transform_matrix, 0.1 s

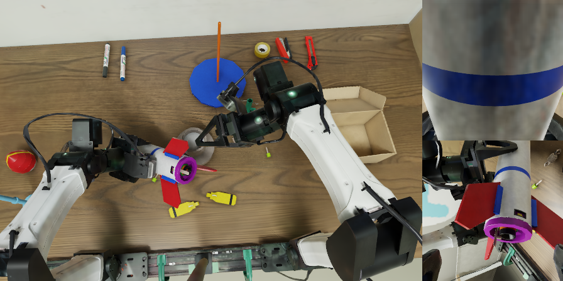R 266 -36 241, -11 86 -51, 22 -47 -85, 84. L 288 149 97, 29 -55 -78, -86 20 -46, 69. Camera 54 -25 835, 34 -2 -94, -7 -100 0
right matrix: 0.969 0.221 -0.114 0.266 0.209 -0.474 0.855 -0.036 0.135 -0.852 -0.505 0.241; gripper: 0.084
left matrix: -0.413 -0.864 0.290 0.288 -0.810 0.202 -0.551 0.149 0.417 -0.462 -0.783 0.097; gripper: 0.069

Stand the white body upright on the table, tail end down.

right matrix: 0.985 0.078 -0.155 0.271 0.173 -0.473 0.864 -0.027 -0.006 -0.878 -0.479 0.235
left matrix: -0.411 -0.864 0.291 0.288 -0.811 0.200 -0.550 0.149 0.417 -0.462 -0.783 0.095; gripper: 0.028
